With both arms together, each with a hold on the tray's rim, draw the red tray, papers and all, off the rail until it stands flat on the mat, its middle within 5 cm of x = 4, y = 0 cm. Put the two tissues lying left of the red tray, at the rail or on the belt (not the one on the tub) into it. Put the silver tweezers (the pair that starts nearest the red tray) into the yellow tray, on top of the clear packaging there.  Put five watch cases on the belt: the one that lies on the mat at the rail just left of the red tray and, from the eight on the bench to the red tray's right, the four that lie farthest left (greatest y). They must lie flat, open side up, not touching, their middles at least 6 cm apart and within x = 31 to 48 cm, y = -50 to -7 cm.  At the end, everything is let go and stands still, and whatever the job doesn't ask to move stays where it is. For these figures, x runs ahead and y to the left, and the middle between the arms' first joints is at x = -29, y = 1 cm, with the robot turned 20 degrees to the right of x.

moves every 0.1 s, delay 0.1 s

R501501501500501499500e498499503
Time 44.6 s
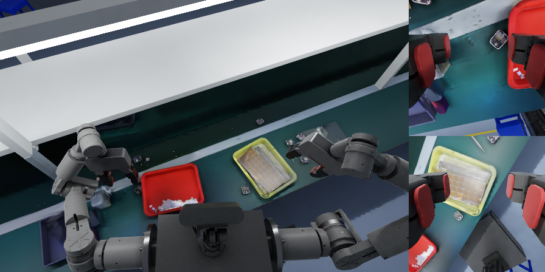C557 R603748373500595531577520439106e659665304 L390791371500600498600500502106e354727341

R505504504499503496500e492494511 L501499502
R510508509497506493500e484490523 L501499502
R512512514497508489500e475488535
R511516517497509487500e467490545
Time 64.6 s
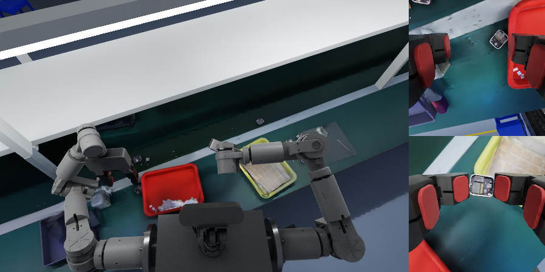C557 R530791405516591539589503455021e580681353 L390791370500600497600500502106e354727341

R470515527503489503492e498518507
R460520539504484504492e499525509
R453524547505480504492e499532510
R451524552508477503492e498537510
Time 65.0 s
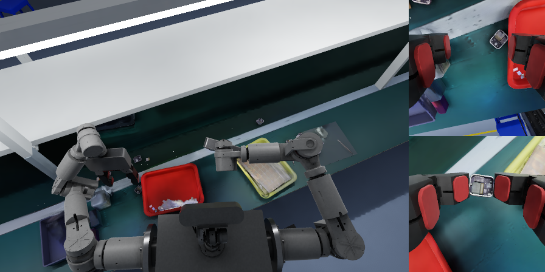C557 R516797419504589545596509473021e579689355 L390791370500600497600500502106e354727341

R452525551510475501492e498540508
R456524549512475498492e496541505
R460521542512476496492e495539503
R465520533512477495492e496536501
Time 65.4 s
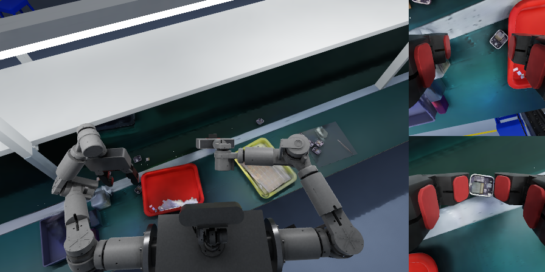C557 R498806437487583555599511506021e578703358 L390791370500600497600500502106e354727341

R472517525510480495492e499530500
R479512517508485496492e498523499
R489509509505491497492e499514499
R495504502502497499492e499505499
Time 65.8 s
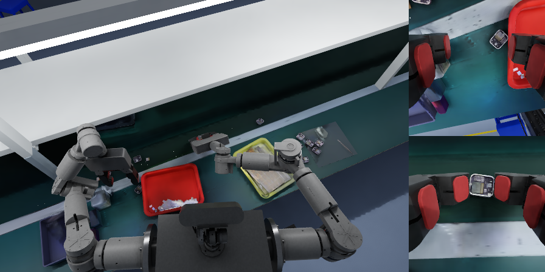C557 R486814448475575561593501536020e577716358 L390791370500600497600500502106e354727341

hold
hold
hold
hold
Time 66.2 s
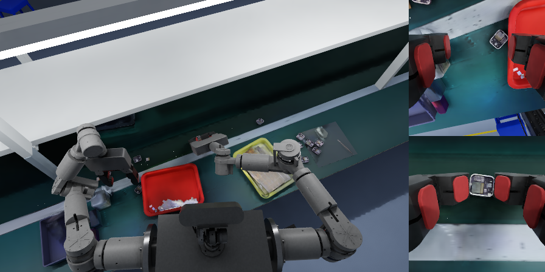C557 R485815448475574562592500538020e577717358 L390791370500600497600500502106e354727341

R500499500500500500540
R500498500500500500540
R500495500500500500540
R500492500500500500540
R500486500500500500540
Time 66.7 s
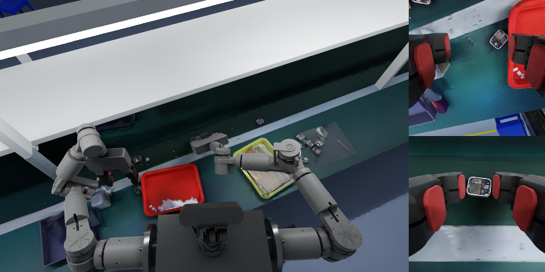C557 R485813449475574562592500538073e577717358 L390791370500600497600500502106e354727341

R500481500500500500522e503497501
R503478500500500500508e505497501
R505479500
R503488500
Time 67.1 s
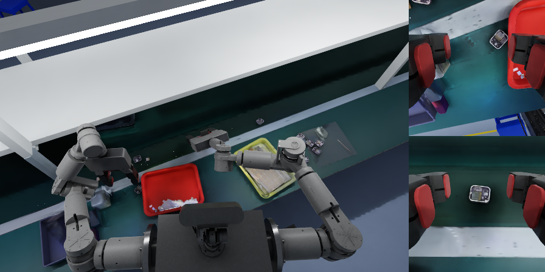C557 R485805448474574562592500538106e578715359 L390791370500600497600500502106e354727341

R502497500
hold
hold
hold
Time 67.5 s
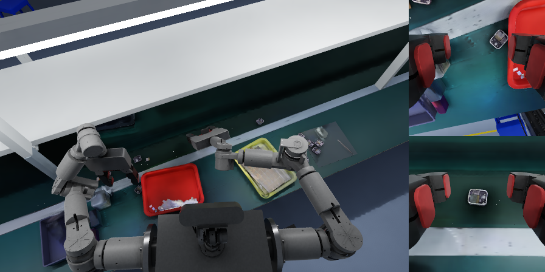C557 R485802449474574562592500538106e580712359 L390791370500600497600500502106e354727341

R508497504e505495501
R530492514501501500500e524481505
R561488521501502500500e546464506
R591485520498505500500e564450500
R613489509495509502500e574444489
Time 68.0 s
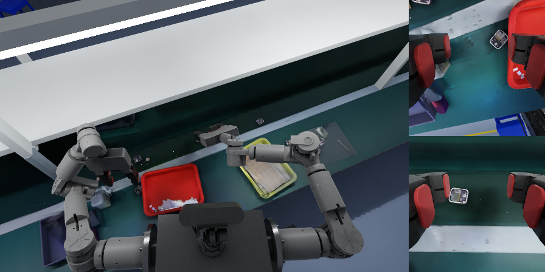C557 R496800452474574562592500539106e589705361 L390791370500600497600500502106e354727341

R623493494493513505500e577444477
R617497481491516506500e569452468
R592501475491515507500e554466468
R554500481495510506500e534480477
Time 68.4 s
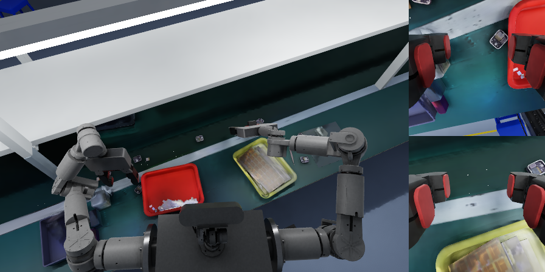C557 R553798453483580558598508517106e621682354 L390791370500600497600500502106e354727341

R519498493498504503500e514492490
R502498499
hold
hold
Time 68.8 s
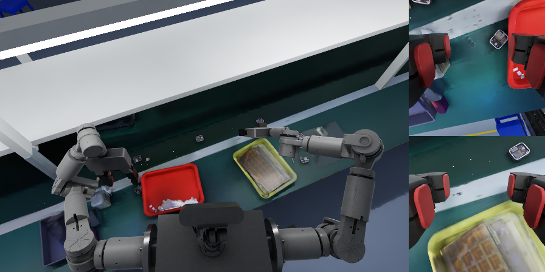C557 R560798448482582555598513512106e629678349 L390791370500600497600500502106e354727341

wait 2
R511499502501500499500e505498497
R540495504503501496500e517494488
R576492503504502493500e530489476
R605491496504503491500e541485463
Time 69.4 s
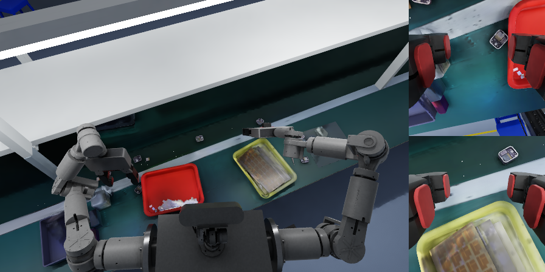C557 R571797449485581557599510512106e634676345 L390791370500600497600500502106e354727341

R621494483503504491500e548487451
R618502466502504492500e549492444
R606513449500503495500e548499438
R584522439498502498500e542506438
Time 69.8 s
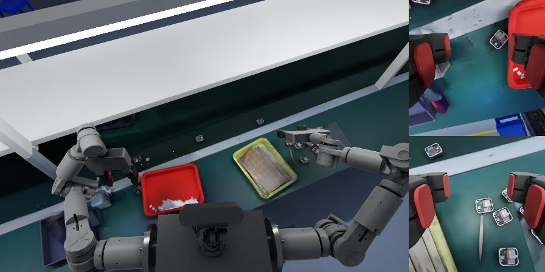C557 R621796442499579561600496506106e653672326 L390791370500600497600500502106e354727341

R558528436497502501500e535513442
R531531441497501503500e527516451
R512527453498500504500e519515462
R503516473499500503500e510510478
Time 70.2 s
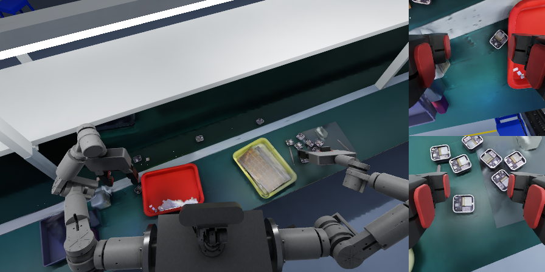C557 R644809416499582557600498504106e668676305 L390791370500600497600500502106e354727341

R500506490e504504492
hold
hold
hold
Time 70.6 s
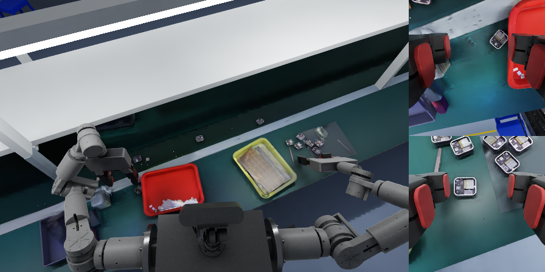C557 R643812411497582557600500505106e670678300 L390791370500600497600500502106e354727341

hold
R500500501
R500501502500499500500
R500502502
R500502501
R500502501500499500500
R499501502
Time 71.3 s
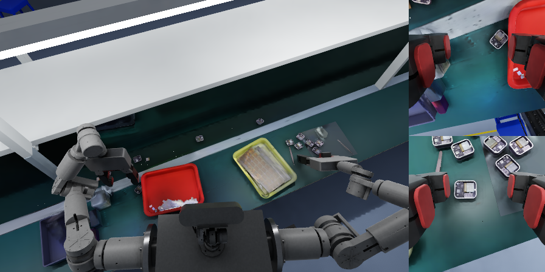C557 R643812413496582557600500506106e670678300 L390791370500600497600500502106e354727341

R499501502
R499502502499499500500
Re497496505
R500501501
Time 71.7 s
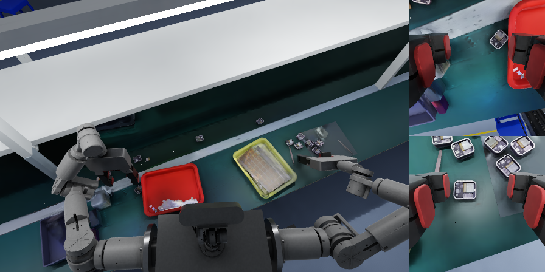C557 R643812413496582557600500508106e670678302 L390791370500600497600500502106e354727341

R500502501
R499502501500499500500
R500502501
R500502501
